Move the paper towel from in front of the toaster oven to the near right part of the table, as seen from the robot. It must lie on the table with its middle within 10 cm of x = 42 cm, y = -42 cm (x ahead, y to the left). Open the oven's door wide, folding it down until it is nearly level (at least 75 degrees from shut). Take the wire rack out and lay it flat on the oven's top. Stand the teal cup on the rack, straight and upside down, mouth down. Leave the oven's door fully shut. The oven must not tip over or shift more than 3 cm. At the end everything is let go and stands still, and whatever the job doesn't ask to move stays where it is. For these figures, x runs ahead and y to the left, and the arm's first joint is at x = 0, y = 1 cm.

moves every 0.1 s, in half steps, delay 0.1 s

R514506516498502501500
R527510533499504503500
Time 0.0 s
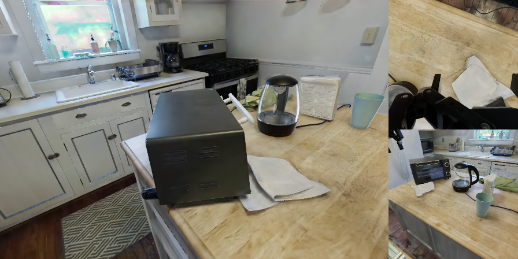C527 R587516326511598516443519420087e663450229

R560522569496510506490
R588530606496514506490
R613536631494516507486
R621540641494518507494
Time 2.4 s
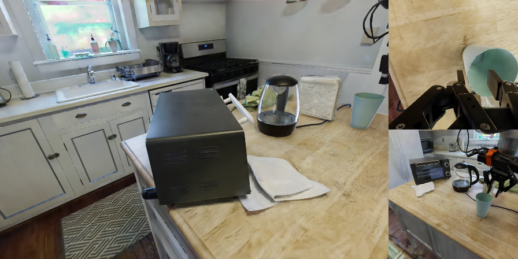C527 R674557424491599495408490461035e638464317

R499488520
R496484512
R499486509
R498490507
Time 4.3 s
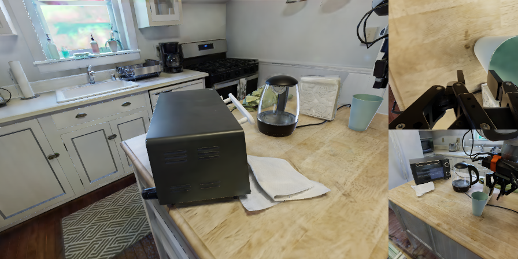C527 R672563426488599494409486460035e640469321

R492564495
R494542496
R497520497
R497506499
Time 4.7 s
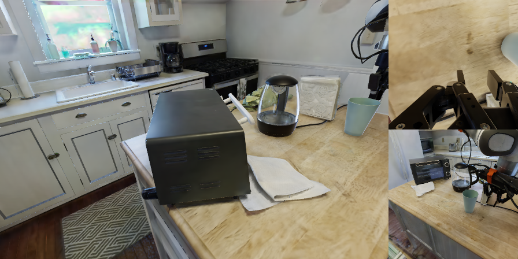C527 R671573426488599493409486460035e639471323

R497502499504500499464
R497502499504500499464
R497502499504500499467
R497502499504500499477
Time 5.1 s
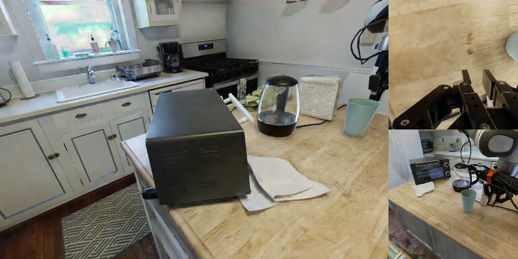C527 R671573426488599493409487460018e639471323

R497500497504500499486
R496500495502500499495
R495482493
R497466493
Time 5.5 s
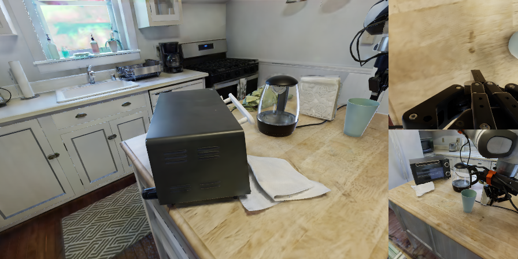C527 R671574426489599494409488460000e639471323

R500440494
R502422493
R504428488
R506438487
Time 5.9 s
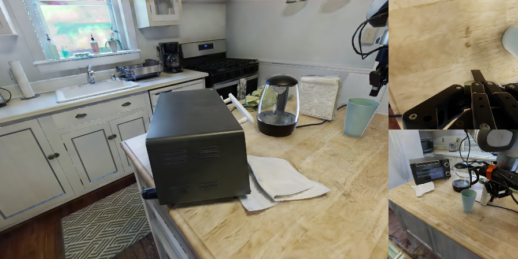C527 R670566427487599497410487459000e639468321

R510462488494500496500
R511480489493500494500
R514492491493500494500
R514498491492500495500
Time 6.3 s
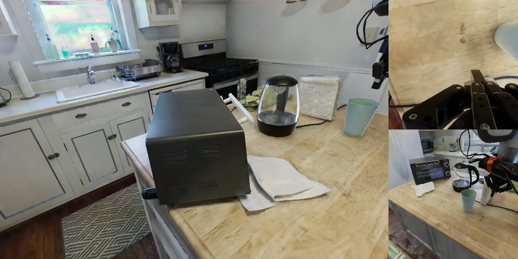C527 R669561427486599498410487459000e639466319

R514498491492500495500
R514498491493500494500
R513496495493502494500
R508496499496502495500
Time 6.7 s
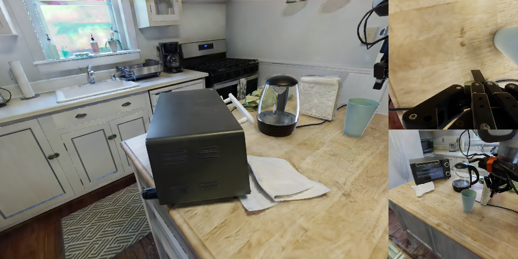C527 R670561425487599496410487459000e639466319

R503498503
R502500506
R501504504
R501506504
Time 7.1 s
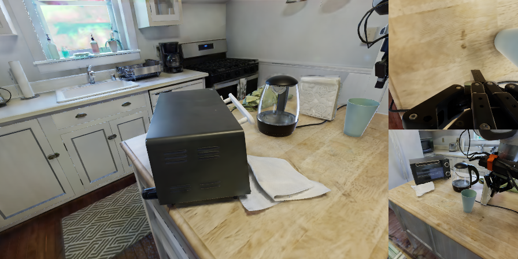C527 R671560425488599495409487460000e639466319

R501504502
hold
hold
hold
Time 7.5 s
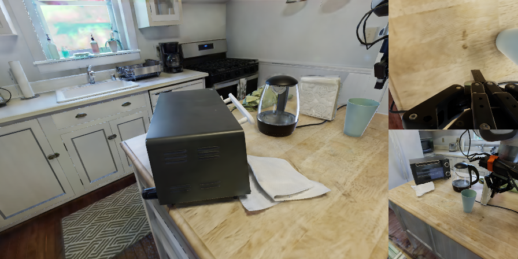C527 R671561426489599495409488460000e639467319

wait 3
R488500492500500500514
R479498482500500500505
R456496461500500500517
R437494440500500500509
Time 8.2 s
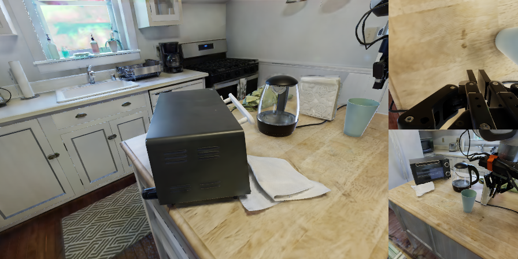C527 R670561425489599494409488460009e638466319

R423492426503500501528
R416490416503500503519
R432504427505500502516
R452520441505500502510
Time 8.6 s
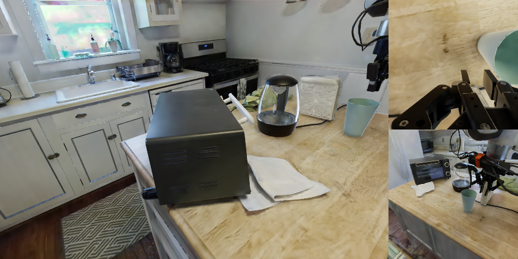C527 R660561419490599493409488460030e635461314

R473540457
R484554470
R490560478
R486560486
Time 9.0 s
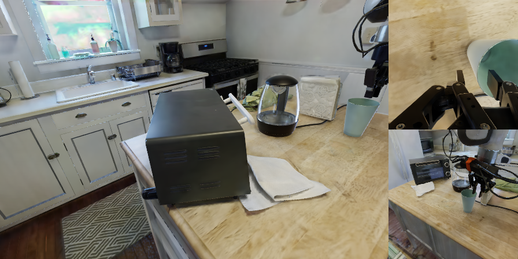C527 R656567413490599493409488460036e633458310

R486550492
R486540497504500505500
R487526499504500505500
R487514500507500506500
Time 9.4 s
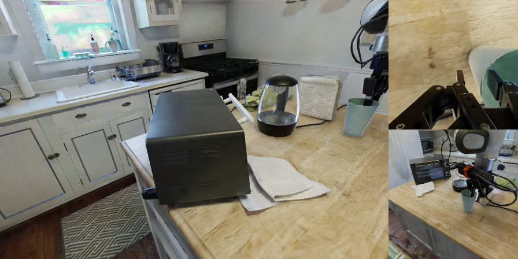C527 R656572411492599492409489460036e633458310

R486508503507500506464
R486506503507500506464
R485506501507500506467
R485506501507500506476
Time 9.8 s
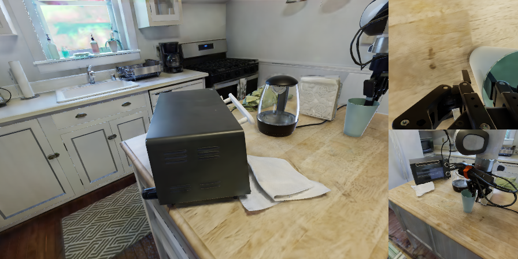C527 R656573412492599493409489460014e633459311

R487504499505500507486
R492500496504498505495
R499488496
R499474498
